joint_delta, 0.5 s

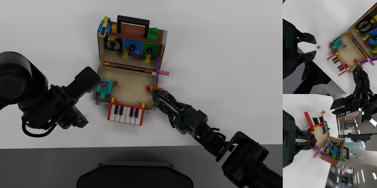R joints -24 -49 70 -93 -41 -15 -3, 448 -57 36, 65 69 -31, 73 -69 1, 0. L joints -67 45 -74 -97 122 84 52, 366 186 79, 2 -3 -100, -71 -71 1, 32. Camera 303 -1 843, 17 -1 -98, 2 -100 2

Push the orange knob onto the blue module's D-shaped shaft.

R503499504504500508499500 L458502432485470477455501
